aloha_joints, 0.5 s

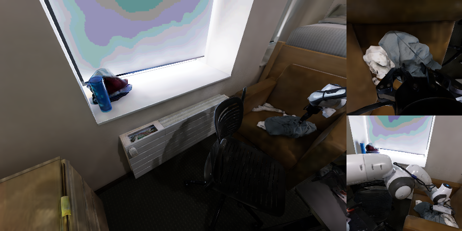R joints -29 87 2 -48 0 136 -51, 657 -332 -208, 2 3 -100, -34 94 2, 56. Camera 25 890 570, 74 -15 -66, -18 -98 2
[-0.501, 1.525, 0.043, -0.829, 0.008, 2.366, -0.882, 0.63]

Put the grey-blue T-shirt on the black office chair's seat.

[-0.491, 1.074, 0.040, -1.360, 0.002, 2.444, -0.848, 0.17]
